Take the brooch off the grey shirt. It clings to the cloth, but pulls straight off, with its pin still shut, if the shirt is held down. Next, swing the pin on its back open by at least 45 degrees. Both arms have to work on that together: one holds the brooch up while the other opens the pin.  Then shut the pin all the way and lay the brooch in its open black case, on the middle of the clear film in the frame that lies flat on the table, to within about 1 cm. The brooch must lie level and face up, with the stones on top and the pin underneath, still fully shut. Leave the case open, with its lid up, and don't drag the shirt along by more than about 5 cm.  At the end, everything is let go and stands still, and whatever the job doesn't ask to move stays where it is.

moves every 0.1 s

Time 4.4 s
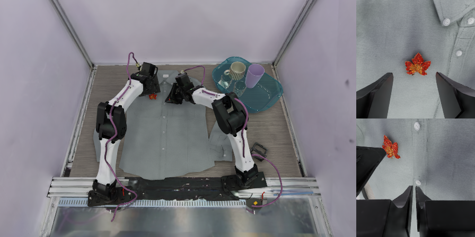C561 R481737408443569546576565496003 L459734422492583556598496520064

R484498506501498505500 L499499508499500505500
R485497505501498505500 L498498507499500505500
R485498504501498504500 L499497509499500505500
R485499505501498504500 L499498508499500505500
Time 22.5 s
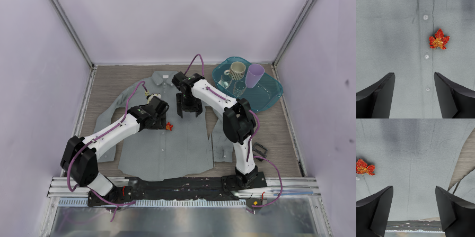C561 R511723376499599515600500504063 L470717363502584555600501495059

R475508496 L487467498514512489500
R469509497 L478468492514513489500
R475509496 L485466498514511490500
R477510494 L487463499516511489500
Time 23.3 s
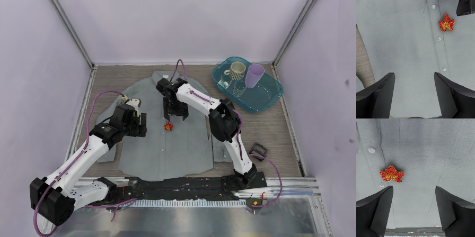C561 R494730375499599516600500504063 L454706353521574563597490479059

R485508496 L492477497511511493500
R487508498 L491481496509510495500
R489508497 L492482496509509495500
R490507496 L496481497509509495500
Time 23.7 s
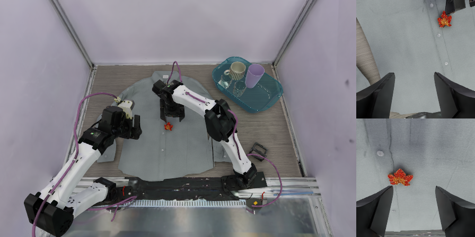C561 R490732374499599516600500503063 L449703350528571564595487473059

R492506497 L497484499509508496500
R492504498 L498485500508507496500
R494504497 L498486501508506497500
R494504497 L498485501508506497500
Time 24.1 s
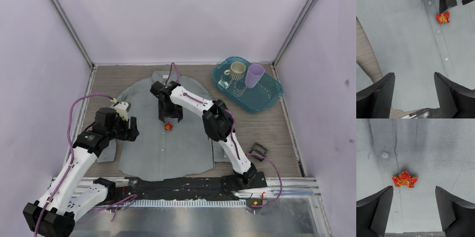C561 R488733374499599516600500503063 L447702348531570564594486469059

R494505497 L498485501509506497500
R495504497 L500486503508505497500
R497503497 L502487505508504497500
R498501497 L504488506508503497500
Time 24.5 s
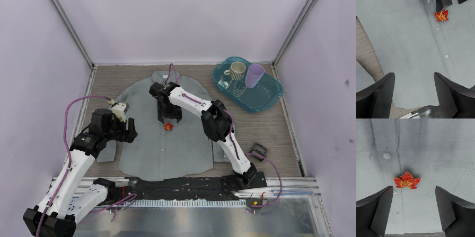C561 R487735374500599516600500503063 L446701346534569564593486467059

R499500498 L504488507508502497500
R499500498 L503488508508502498500
R499501498 L503487509508502498500
R499501498 L503488509508502498500
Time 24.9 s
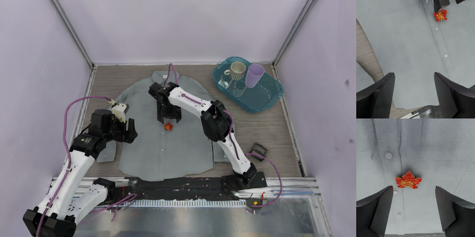C561 R487734374500599516600500503063 L446701346535568564593485465059

L503489509507501498500
L502492507505501498500
L501495505
L500499502
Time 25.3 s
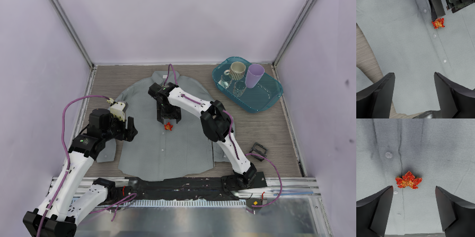C561 R487735374500599516600499503063 L447698348537564568592486464059

hold
hold
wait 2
R497504498500502500500
R494509497
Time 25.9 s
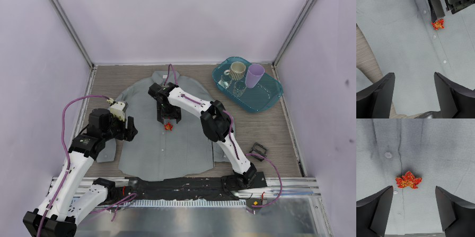C561 R487735373501599516600499502063 L447698348537564568592486463059

R494509497
R494512496500502500500
R495512497
R496512499
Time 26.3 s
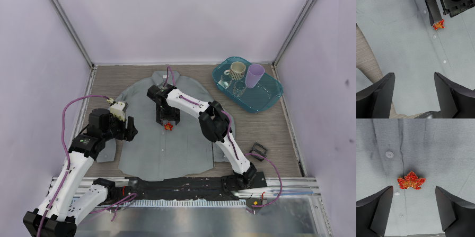C561 R485737372501599515600499501063 L447698348537564568592486463059

R497512499
R498515499
R499516499
R499516499
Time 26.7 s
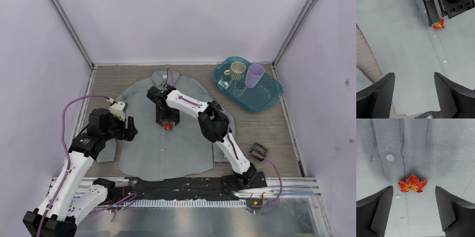C561 R485739372501599515600499500063 L447698348537564568592486463059

R499515499
R499512500
R498509500
R499508499
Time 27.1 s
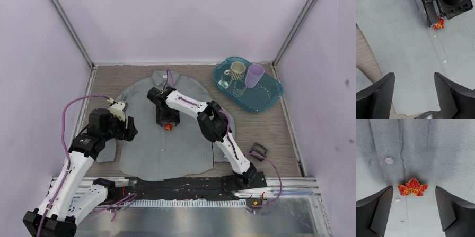C561 R485740372501599516600499500063 L447698348537564568592486463059

R500507499
R500507499
R500507499
R500506499
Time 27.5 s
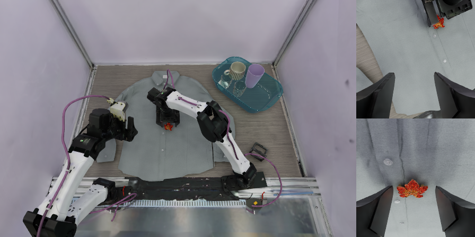C561 R485741372501599516600499500063 L447699348537564567592485463059

R499503500
R499502500
hold
hold
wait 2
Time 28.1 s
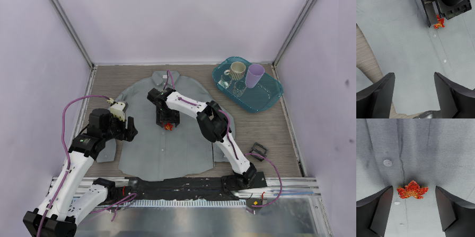C561 R485742372501599516600499500063 L447699348537564567592485463059

R499501500500500500460
R498500500500500500460
R500500499499500500468
R504501499498501499476
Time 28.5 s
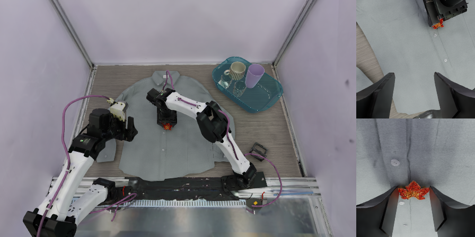C561 R483742372500599517600500500045 L447699348537564567592485463059

R503500499499500499476
R504500499499500499476
R504500499
R503500499
R503501499
R503500499
R503500499
R503500499
R502500499
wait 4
R501485499 L500500500500499500460
R501470499 L500500500500499500460
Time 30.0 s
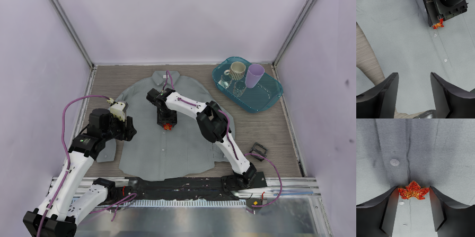C561 R484741372501599516600499500045 L447699348537564567592485463034

R501463499 L500500500500500500466
R498460502 L500499501500500500493
R497455500500499509490 L505495498503504498500
R498450497499498517490 L509490496506509495500
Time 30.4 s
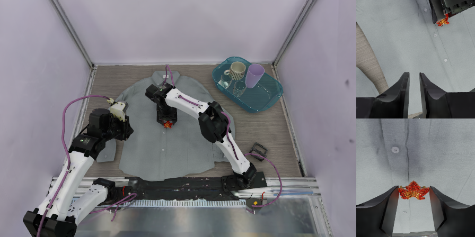C561 R484735371502599515600498500045 L447699348537564567592485463014

R497455496499498517490 L509490496506509495500
R496447495501497524490 L512485496510512494500
R491445496502497530490 L515481497512515493500
R492449488501495533490 L517479497514518491500
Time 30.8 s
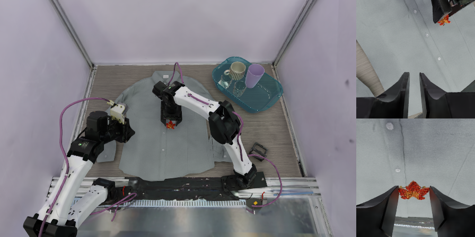C561 R489726366489599508599511500045 L449697345547559566587482454014

R488448489502495537490 L518476496515519490500
R484448491503494539490 L520475496516520490500
R482448491504494540490 L522475494516521490500
R481447491504494540490 L522474494516522490500
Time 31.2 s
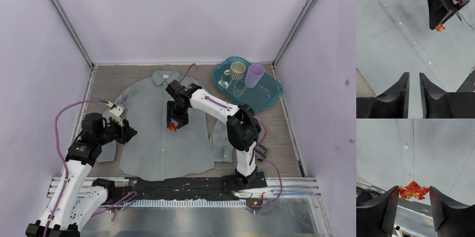C561 R491719359463593504593537500045 L453693344561548563577480440014

R481446490504493540490 L521474494516522490500
R482444489504493541490 L520474493516522490500
R483443489504493541490 L520474492517522490500
R485443488504493541490 L520474490517522490500
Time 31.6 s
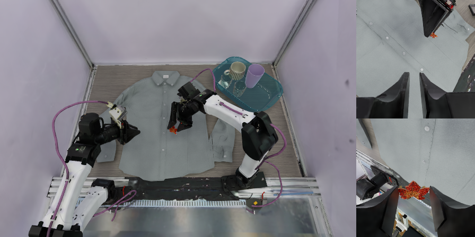C561 R492712353439579500579561500045 L458689342575535556564480426014

R485441487504493541490 L520473490517522490500
R486439486504493541490 L521473489517522490500
R488438485504493542490 L521474489517521490500
R489436485504493542490 L522475489517521490500
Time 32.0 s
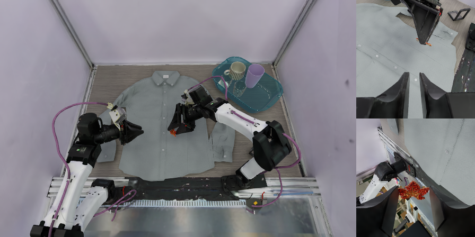C561 R492705347419559497559581498045 L462684340586522545549484414014

R491435484505493542490 L523476489517521490500
R493434484505493541490 L528476488517521490500
R495433482506492541490 L532478488515521490500
R497435484507492538490 L536483489513518491500
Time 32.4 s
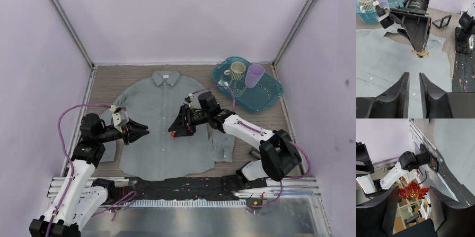C561 R491697342406534495534594494045 L470679337595509531532493405014

R498438486508493534490 L535485493511514492500
R500443488509493530490 L531487495509511493500
R501447490510494526490 L525487498508507494500
R502454491510495521490 L516489502506503495500
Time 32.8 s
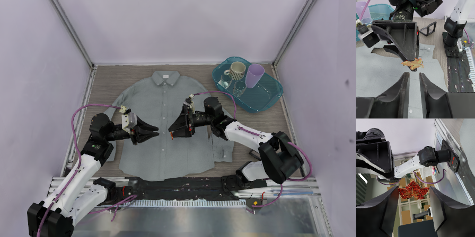C561 R490691339401514493515599493045 L480678335598503517517497402014

R502460493510495516490 L513491503505500496500
R502467494510496512490 L511493504503499497500
R503472494510496510490 L511493504503498498500
R503475495509496509490 L511496505
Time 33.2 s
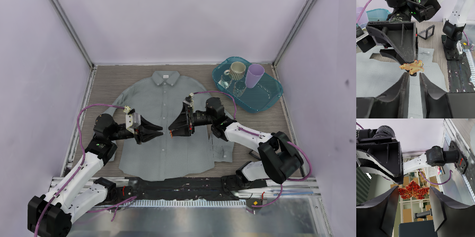C561 R490687339401508492509599494045 L483678335599501516516499401014

R503477495509496508490 L507496505501497499500
R503480496509497507490 L507494505501498499500
R502484498507499505490 L507493506502498499500
R501489500505500504490 L508493505
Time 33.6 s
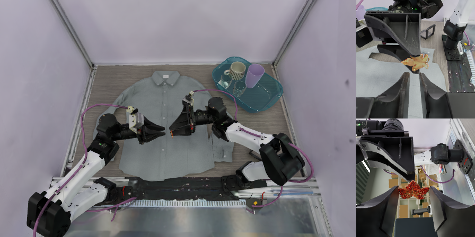C561 R491683337401503490503600500045 L485679335599502516516498401014

R500494501503500502490 L506491505502498498500
R499498503 L504488504503498498500
R499500503 L502487504504498498500
R498501503 L502488504503498498500
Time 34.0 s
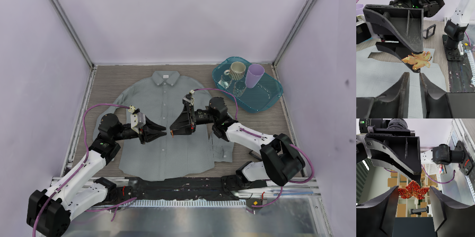C561 R491681337401501489501600502045 L486680335599502517517498401014

R498501502 L502488503503499498500
R498501502 L502488503503499498500
R499502502 L502488503503499498500
R499503502 L501489502503499498500
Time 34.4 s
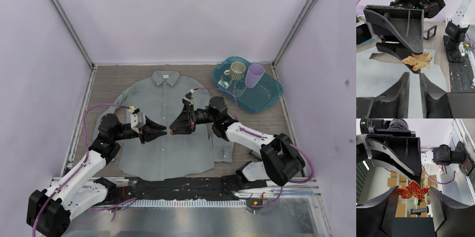C561 R491681338401501489501600503045 L486679336598501518518499402014

R499503501 L501491502
R499503501 L500495501
R499502500 L500497500
hold
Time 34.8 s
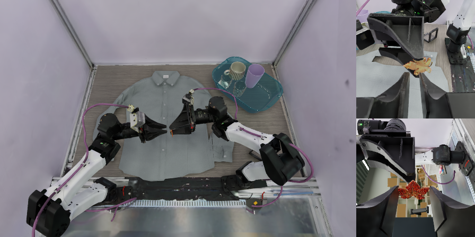C561 R491681338401501489501600502045 L487677336598500518518500402014

hold
hold
hold
hold
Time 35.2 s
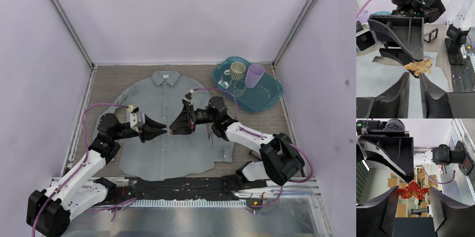C561 R491681338401502489502600502045 L487677336598499518518500402014

hold
L502501499
L503501498
L504501498
L503502499
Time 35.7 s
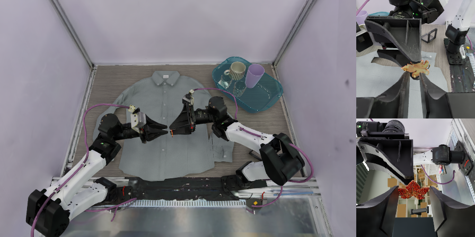C561 R491682338401502489502600502045 L487677336598499517517500402014

L502502500
L502502501
L501502501
L500502501
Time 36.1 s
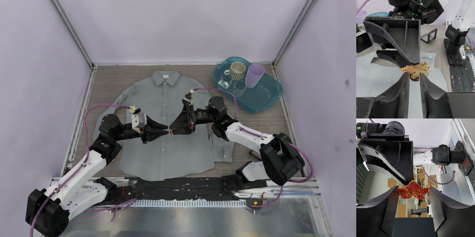C561 R491682338401502489502600502045 L488677335598499518518500402014

hold
L500502501
hold
hold
L500502501
L500502500
L500502500
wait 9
L502502500
L504503501
L505502501
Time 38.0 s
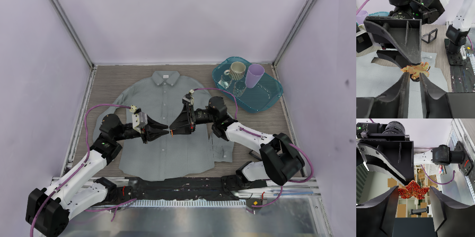C561 R491682338401502489502600502045 L488677336598500518518500402014

L506501501
L506499502
L506497502
L504496502
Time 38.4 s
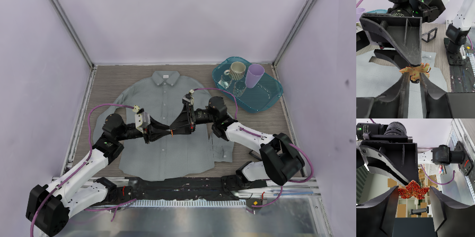C561 R491682338401502489502600502045 L490679336598501518518499402014

L502495501
L501493501
L501493501
L501493501
L501494500
L501494500
L501494500
L501494500
L501494500
L501494500
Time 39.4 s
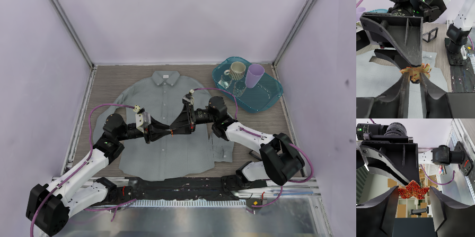C561 R491682338401502490502600502045 L491679336598501518518499402014

L501495500
L501495500
L501496500
L500497500
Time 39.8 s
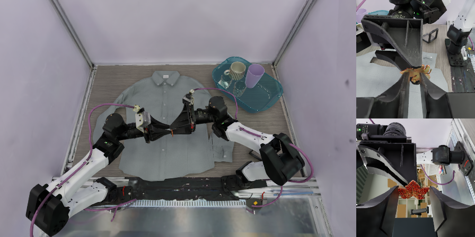C561 R491682338401502490502600502045 L491678336598500519519499402014

L500498499
hold
hold
hold
hold
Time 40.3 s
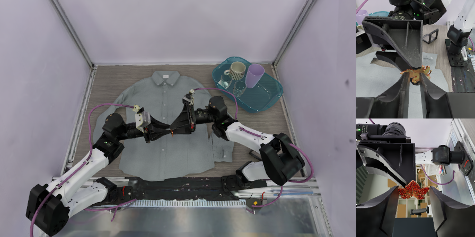C561 R491682338401502490502600502045 L491678336598500519519500402014

L500500499500501500485
L500500499500501500485
L500500500500500500492
hold
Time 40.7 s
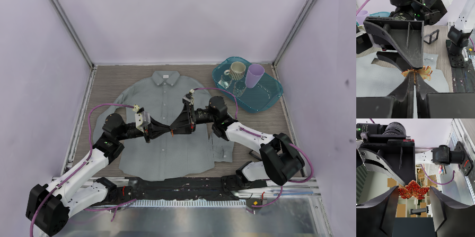C561 R491681338401502489501600503045 L491677337598500519519500402001

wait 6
R501501501500501492490 L499501499498500508499
R502501501501501485490 L498501499497500516499
R503500501502501479490 L497501499496500522499
R504504501502501475490 L497505498496500526499
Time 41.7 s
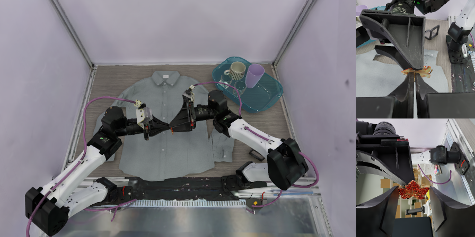C561 R491676338401510490509599509045 L490672337598509519519502402001

R505516500500501470490 L496517498494500530499
R506525499498502467490 L496527497491500532499
R506528499498502466490 L494528496491500533499
R506527497499502466490 L494528494491501533499
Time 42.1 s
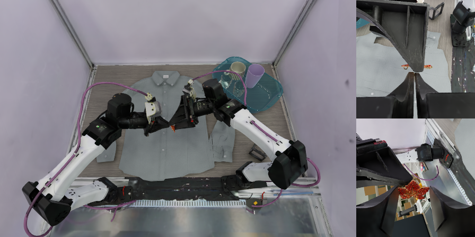C561 R493676339406534492533594511045 L490672338591536520520502402001

R504522496499501475490 L494524493493502524499
R504517496499500484490 L496519493496502515499
R503514498499500491490 L497515494498502507499
R502509499499500495490 L497509496499502504499
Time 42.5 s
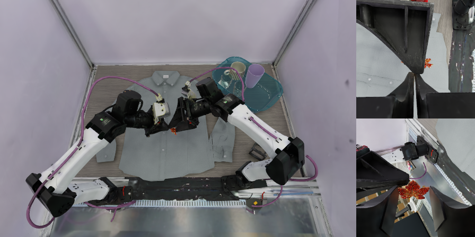C561 R493679338413548493547587511045 L490676337585550517520501402001

R502506501499500497490 L498506497499502502499
R502505501498500497490 L498506498
R502504501 L498504498
R502503501 L498503497
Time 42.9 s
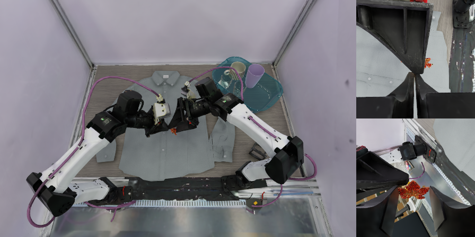C561 R493680338414550492549587511045 L490677337584551517519501402001

R502502500 L498502497
R502501500 L499501497
L499501497
L499501496
